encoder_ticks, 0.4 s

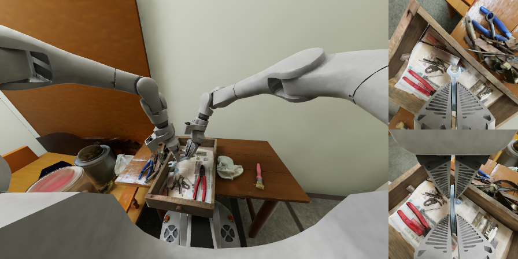R joints 19 -13 -128 -68 55 -1 61, 246 66 112, -20 35 -91, 86 52 1, 13. L joints -32 45 124 -112 76 -58 -2, 211 122 119, 10 -17 -98, 85 53 0, 11. Base. Camera -239 22 582, 86 1 -51, 0 -100 -1
2269,1903,589,1269,2676,2042,2737,13,1683,2561,3464,774,2914,1387,2031,11,0,0,2048

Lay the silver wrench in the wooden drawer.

2270,1902,587,1268,2673,2043,2735,0,1683,2561,3463,774,2919,1387,2037,46,0,0,2048
